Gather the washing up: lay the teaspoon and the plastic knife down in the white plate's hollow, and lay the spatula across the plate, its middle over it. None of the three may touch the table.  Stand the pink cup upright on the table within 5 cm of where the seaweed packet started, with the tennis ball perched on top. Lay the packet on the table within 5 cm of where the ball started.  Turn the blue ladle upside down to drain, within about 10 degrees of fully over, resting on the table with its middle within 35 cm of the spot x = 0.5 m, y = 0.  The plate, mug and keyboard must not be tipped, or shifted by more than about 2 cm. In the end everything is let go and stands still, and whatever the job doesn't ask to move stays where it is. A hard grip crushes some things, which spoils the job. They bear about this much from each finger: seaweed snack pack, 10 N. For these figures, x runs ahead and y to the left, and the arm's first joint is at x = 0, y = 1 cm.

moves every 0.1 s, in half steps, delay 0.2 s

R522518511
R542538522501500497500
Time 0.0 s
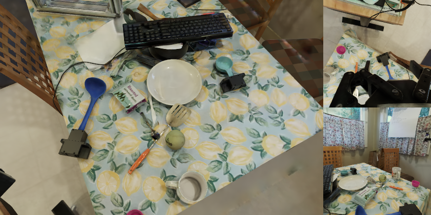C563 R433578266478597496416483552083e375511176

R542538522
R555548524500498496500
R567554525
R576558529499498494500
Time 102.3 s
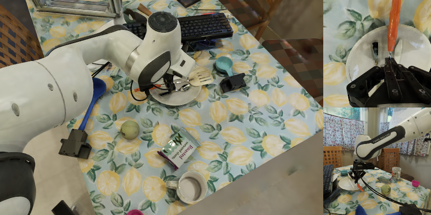C563 R506672363506599514475487596003e431574262

hold
hold
hold
hold
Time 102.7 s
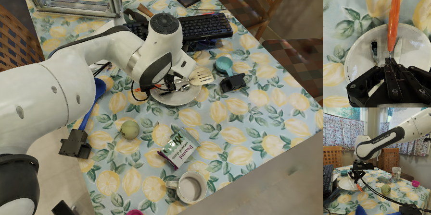C563 R506673363505599515476486596003e431575262

R497502499500498500514
R497500499500500500510
R499500498500500500509
R499498498
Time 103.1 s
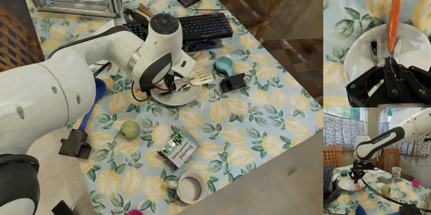C563 R506673364505599516475486596014e431575262

R499496498
R499494498
R498494497
R498494497
R498494497
R498494497
R497466495
R497436490
R489434460497498502500
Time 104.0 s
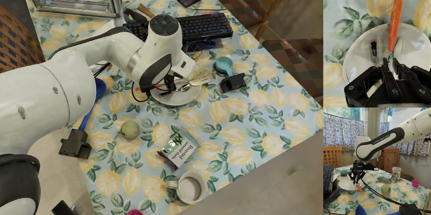C563 R507673364506598516475486596013e431574262

R479442429495496503500
R471458404493494504500
R466472391492494502500
R461480382492494502500
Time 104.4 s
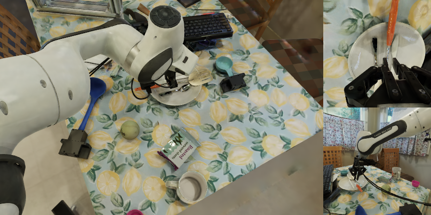C563 R507664360506598517473485595013e430565260

R459484378492494502500
R466486407495496503500
R468486406495496503500
R470486402494496501500
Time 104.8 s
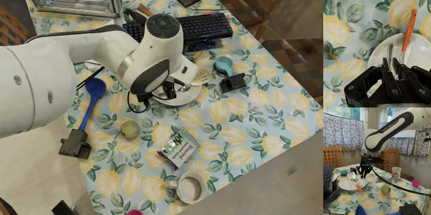C563 R503662346504599514470488595013e428551255

R470486393496496500500
R477488414
R476486412496496500540
R476486408496496500540
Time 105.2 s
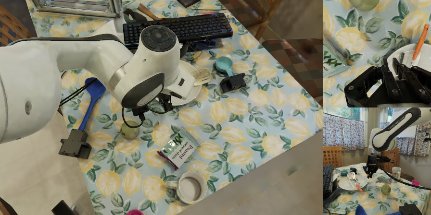C563 R500661334503599512469489594013e425542250

R476488396496496500540
R481490417497496499540
R482488414497496499540
R480490411496496500540
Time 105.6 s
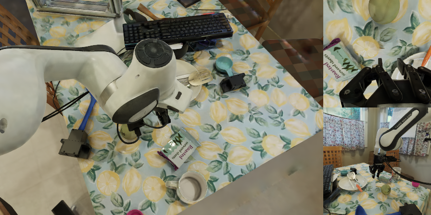C563 R497661322502599511466491594047e423535244

R477490398496494500532
R485490419497496499523
R483490416496496497514
R482490411496496497505
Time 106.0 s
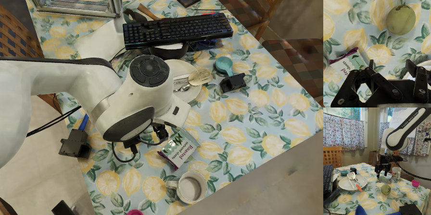C563 R494661312501600509464492593078e421530240

R478492400495494498500
R485490421496494497500
R485490417496494497500
R485490412495494498500
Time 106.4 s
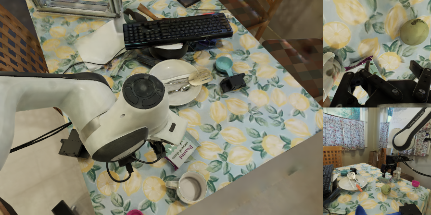C563 R491661301500600508463493592084e419525235

R483494400495494498500
R489492419496496497500
R488494417496494497500
R487494411495494496500
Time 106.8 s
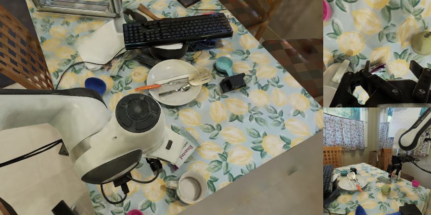C563 R489661288499600507460494592084e417521229

R484496401494492497500
R488494422496494497500
R487494420496494497500
R487496416496494497500
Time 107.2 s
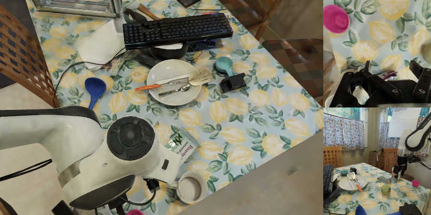C563 R486662277499600505458495591084e416518224

R485498403495494498500
R491498423496496497500
R490498421496494497500
R489498424496494497500
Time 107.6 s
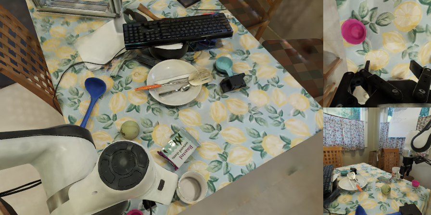C563 R484663267499600503456497590084e415516220

R488498422496494497500
R490498425496496497500
R495494446
R497494454
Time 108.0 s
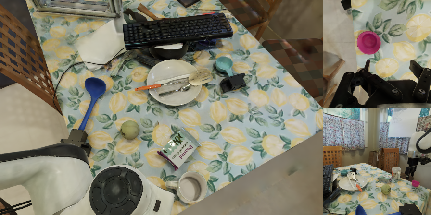C563 R481664256499600502454498589084e413514216

R499494462498496497500
R502494462
R503494464
R504494466
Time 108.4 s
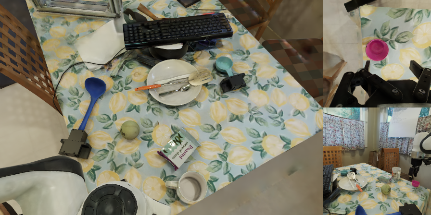C563 R480665252499600501453499588084e412513214

R505494468
R506494469498496497500
R506494469
R507494475
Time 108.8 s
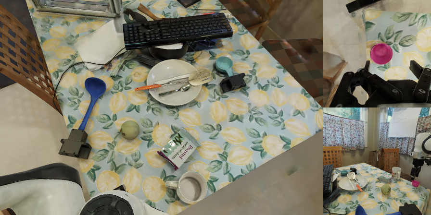C563 R479665249499600501453499588084e412513213

R507492480
R508492486
R509492488
R509492488
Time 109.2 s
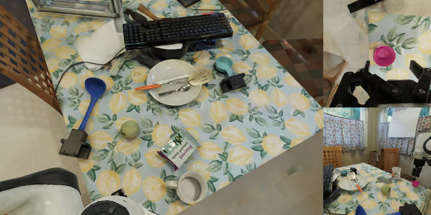C563 R479665247499600501452499588084e412513212

R509492488
R509494491
R506496494
R501498497
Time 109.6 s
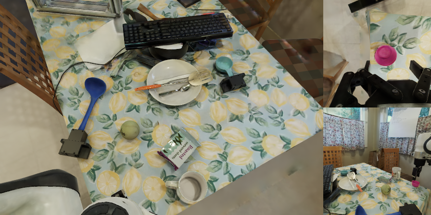C563 R480664246500600500451500587084e412513211

hold
hold
hold
hold
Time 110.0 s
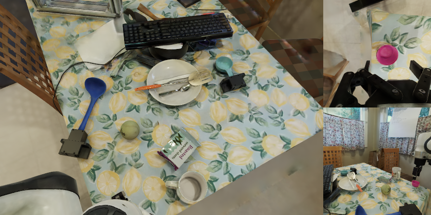C563 R480664245500600500451500587084e411512211

hold
R501528502
R503554501
R501570502
R502578503
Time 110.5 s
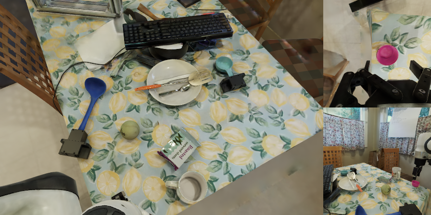C563 R480666245501600501452500588084e413513213

R503570501
R504558503
R507540505
R510526506
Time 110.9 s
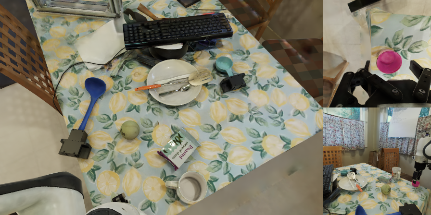C563 R478673245501600500452501588084e416516217

R511518508
R511514508
R509514509501498502460
R508514509501498502460
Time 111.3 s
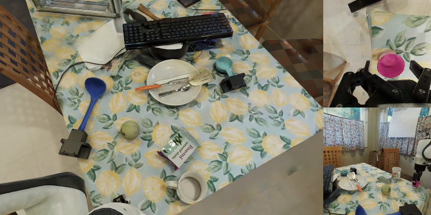C563 R479675244501600500452501588084e418517219

R507514508501500502460
R505512504499500503460
R504508503498500501460
R502506499498500501460
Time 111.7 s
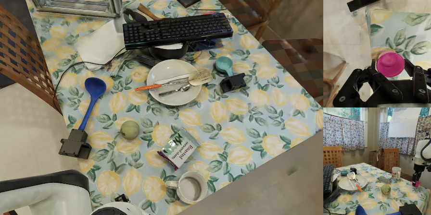C563 R480676245501600501452500588058e419518219

R499506498498500501460
R499506498498500501460
R499506498
R499506498
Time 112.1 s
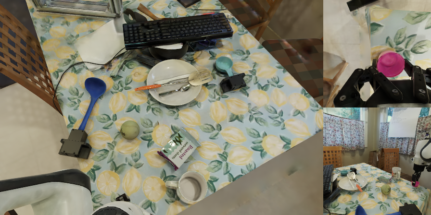C563 R480676246501600501452500588058e419517219

R499506498
R499506498
R496494497
R495482496
R495460496
R495438496
R492420498
R487408501
R480424502
R477444499
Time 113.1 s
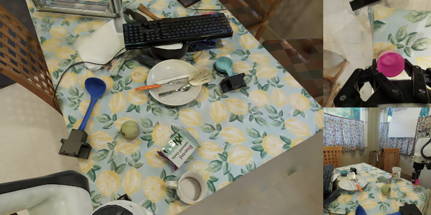C563 R482669245501600499451501587058e416515216

R473466497
R472480495
R474486494
R475486493
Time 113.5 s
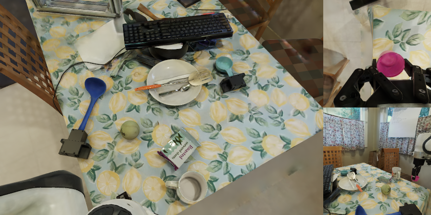C563 R482665246501600500451500587058e412513212

R479486496
R486486499
R493490499
R497496499
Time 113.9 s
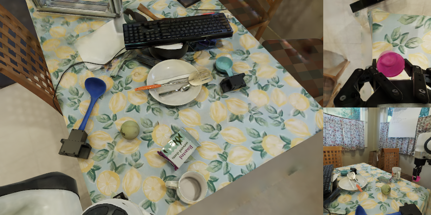C563 R479663245500600500452500588058e411512210

hold
R502504499
R504504500
R504504500
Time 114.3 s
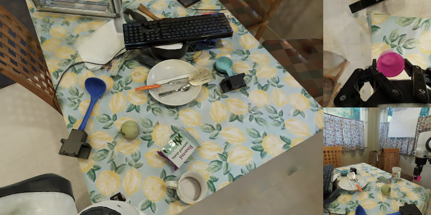C563 R479662245500600500452500588058e410512209

R504504500
R504504500
R504504500
R504504500
R504504500
R504504500
R505504502
R505502502
R505502502
R504500503
hold
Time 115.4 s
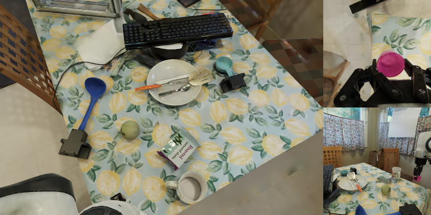C563 R479663245500600500452500588058e410512209

hold
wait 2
R495472524
R492444548503496501490
R487438574
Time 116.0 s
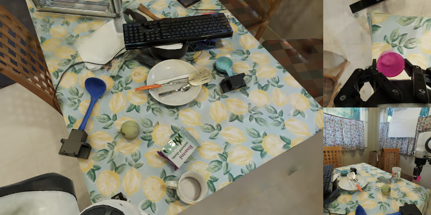C563 R480662246501600499451501587058e409511209

R478440592503496501490
R474450597
R476468571
R477474570499500503490
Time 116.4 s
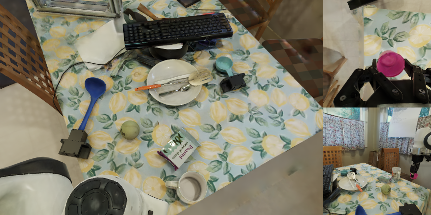C563 R479656257501600501449500586058e408511209

R480478571499498503490
R481478584
R484486569
R485492575497500504490
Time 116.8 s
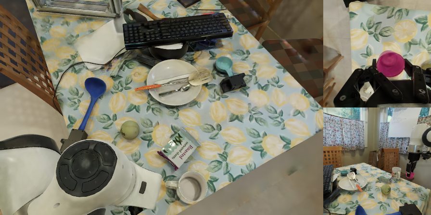C563 R476652270502600501447500585058e406511211

R485496580497500504490
R485496591497498504490
R487498574
R485500580
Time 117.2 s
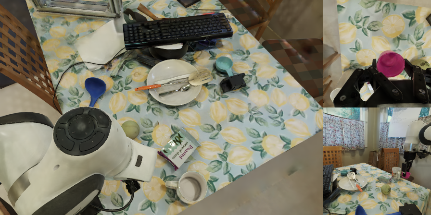C563 R475650280502600501445500584058e407512215

R484500582500500504490
R482500595
R484500578
R483502580498500505490
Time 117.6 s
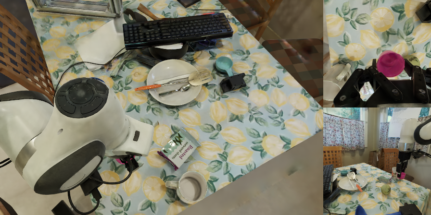C563 R473650293502600501443501582058e408514221

R483504585
R483504597498500505490
R483504580
R482508583500500504490
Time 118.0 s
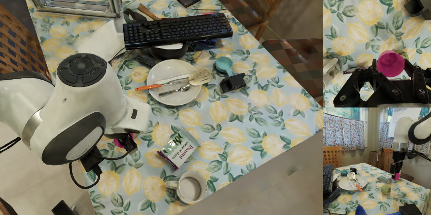C563 R471650303502600500442501581058e409517226

R482510586
R480510596500500504490
R483508580
R482510583
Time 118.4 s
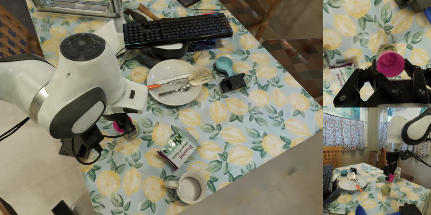C563 R469651316502600501440501580058e410521233

R484514587498500505490
R483514597
R484512582
R483518585500500504490
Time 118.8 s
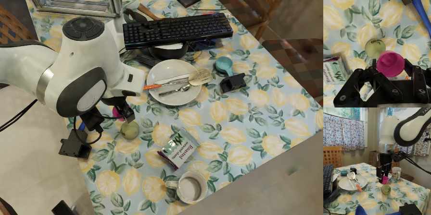C563 R468652325502600500439501579058e412525239

R483522588
R483524597500500504490
R486518577
R486536570
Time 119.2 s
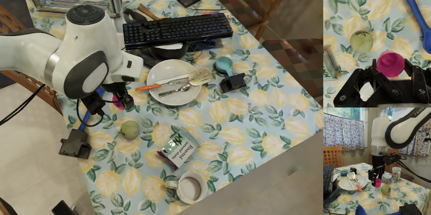C563 R466655337502600500437501578058e413531246

R487550562498502505490
R490542547
R490550535
R491550525
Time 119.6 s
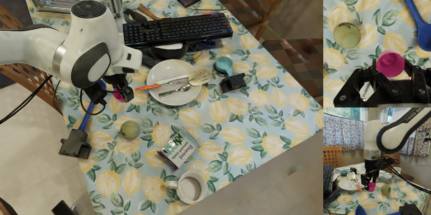C563 R465662345502600500436502577058e414538253

R492548518501504506490
R492532518503504505490
R494528517505502504490
R495522519505502502490
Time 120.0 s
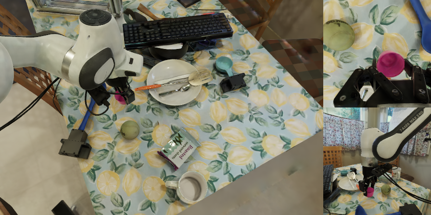C563 R465669346501600498436502577058e415543256

R494522517505502502490
R494520517505502504490
R493516516505502504490
R494514517505502504490
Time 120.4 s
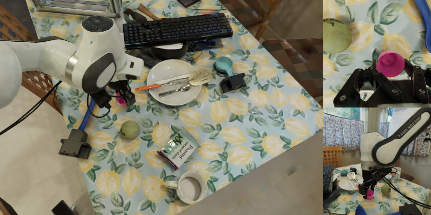C563 R465673346501600498436502577058e416545257

R495514516506502503490
R495516516506502503490
R494512515506502503490
R494508515505502504490
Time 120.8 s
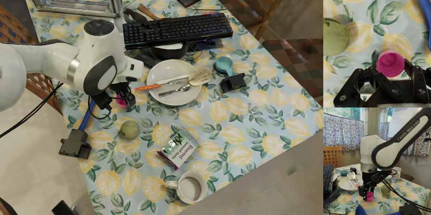C563 R465676346501600498436502577058e416546258

R494502515505502504490
R493504513505502504490
R493504513505502504490
R493504513505502504490
R495504512
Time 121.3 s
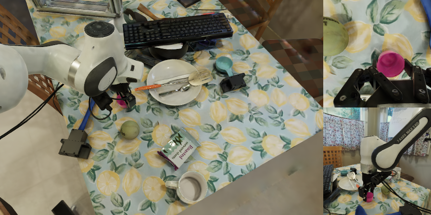C563 R465676347501600499437502578058e416547258

R496504509
R498504505
hold
hold
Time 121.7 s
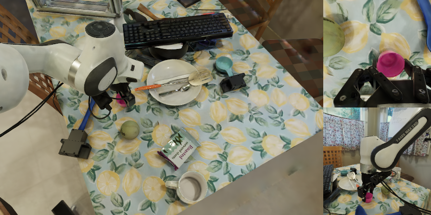C563 R464676348500600500437500578058e416547259

hold
hold
hold
R500502500500500500526
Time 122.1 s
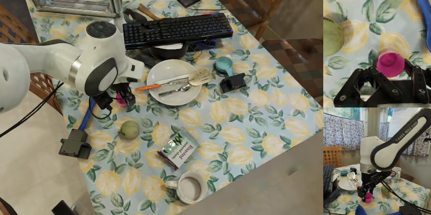C563 R464676348500600500437499578058e417547259

R500502500500500500526
R500502500500500500526
R502500499499500498519
R503494498499500498510
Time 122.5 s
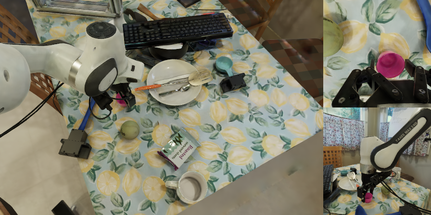C563 R464677348499600500437499578074e417548259

R503488498
R503488498
R503490496
R501492493
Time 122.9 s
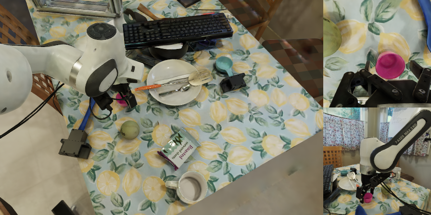C563 R464677349500600501437499578083e417548259

R500494491
R500494491
R500494491
R500468491
R499444489
R503418469497498499500
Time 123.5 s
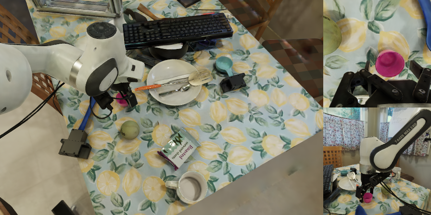C563 R464677349500600501437499578083e417547258

R507400448497494499500
R511418421497488499500
R513440401498486501500
R511466397498484501500
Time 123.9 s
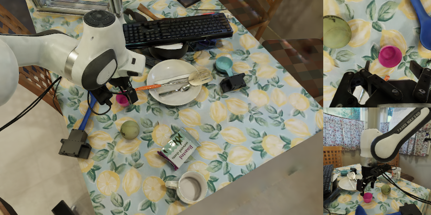C563 R466664346500600501436500577083e416541254

R513482396500484500500
R513492408502484499500
R511494421502486499500
R507496434503488498500
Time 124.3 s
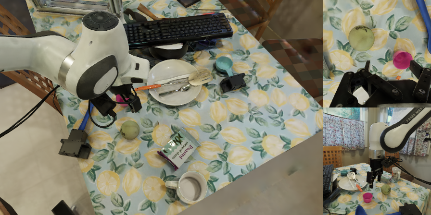C563 R470660332499600499431500572083e416532246

R503496457503492496500
R504496466503492496500
R502496471503492496500
R506498474503492498500
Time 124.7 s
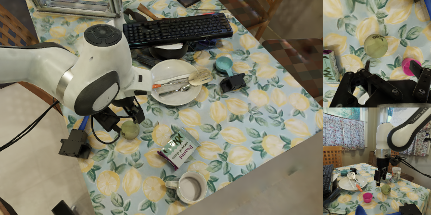C563 R471659324499600499428500570083e416529242

R509498475503494498500
R510498476503494498500
R508498477503494498500
R504498479503494498500
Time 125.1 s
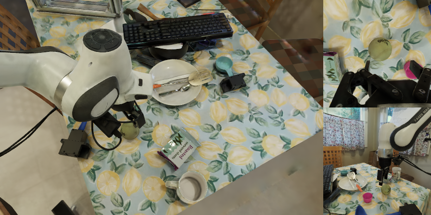C563 R472659320499600499426500568083e415527240

R505498484505496497500
R503498489505496497500
R502498495
hold
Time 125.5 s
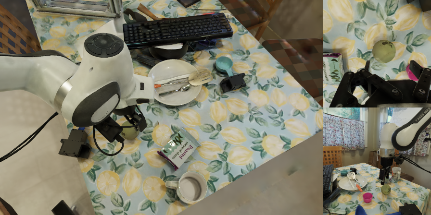C563 R472659317499600499425500567083e415526239

hold
hold
hold
hold
